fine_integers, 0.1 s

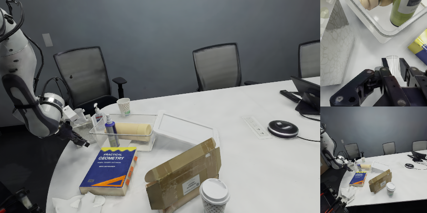R 543 250 75, 53 -17 -83, -30 -95 0, 24. Camera 124 -535 637, 72 52 -45, 54 -83 -10
54291,25027,7485,28905,-4423,8797,2423

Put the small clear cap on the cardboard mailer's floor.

53430,18831,9562,27671,-7465,8443,3
